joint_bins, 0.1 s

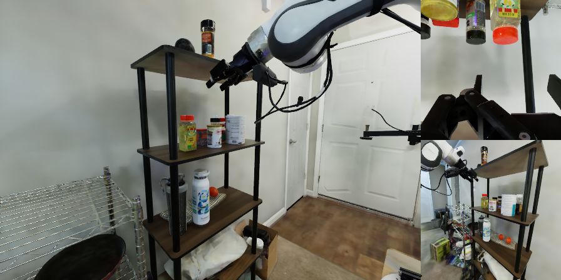R joints 2 -30 10 -134 11 168 -4, 584 137 595, 85 17 -50, -18 98 2, 75. Camera 128 552 504, 75 -64 -16, -65 -76 0

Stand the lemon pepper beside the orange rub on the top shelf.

139 140 120 129 129 141 124 220
